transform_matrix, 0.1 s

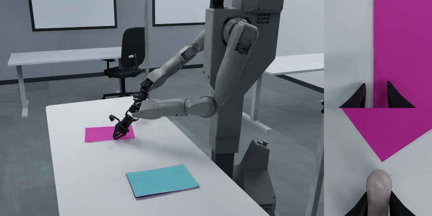R 553 -208 64, 35 59 -73, 86 -51 0, 26. L 700 65 21, 63 7 -77, 10 -100 0, 27. Base. Camera 622 1898 869, -11 -93 -34, -99 11 0
right matrix: 0.373 0.859 0.350 0.553 0.623 -0.511 0.592 -0.208 0.687 -0.003 -0.726 0.064; gripper: 0.026
left matrix: 0.770 0.100 0.630 0.700 0.074 -0.995 0.067 0.065 0.633 -0.005 -0.774 0.021; gripper: 0.027
base: 0.000 0.000 0.000

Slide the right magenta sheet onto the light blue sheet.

right matrix: 0.373 0.860 0.348 0.553 0.624 -0.510 0.592 -0.208 0.687 -0.004 -0.727 0.064; gripper: 0.016
left matrix: 0.768 0.099 0.633 0.700 0.074 -0.995 0.065 0.064 0.636 -0.003 -0.771 0.020; gripper: 0.028
